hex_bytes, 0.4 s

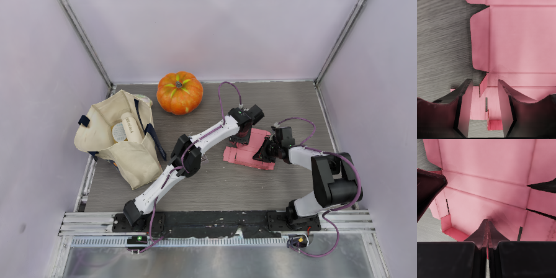R 198 944 451, -42 78 46, 82 54 -17, 0. L 122 934 520, 7 94 34, 97 2 -23, 35. Camera 962, -2 87 50, 100 2 0

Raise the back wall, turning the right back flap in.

8008008008048097FCFFF800800800800800800B68
